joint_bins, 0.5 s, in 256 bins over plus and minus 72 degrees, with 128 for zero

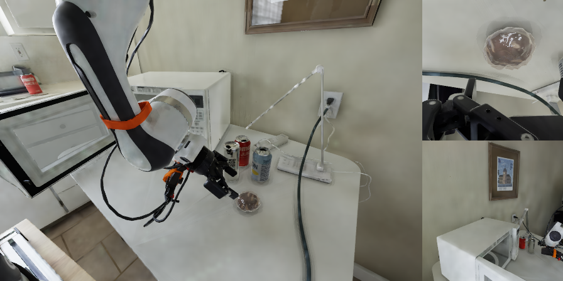R joints -40 18 21 -144 -115 137 153, 450 -235 83, 29 -67 -68, 92 40 0, 88. Camera 92 -364 457, 75 43 -50, 48 -88 -5

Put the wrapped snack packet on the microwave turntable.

129 147 124 139 113 116 138 254
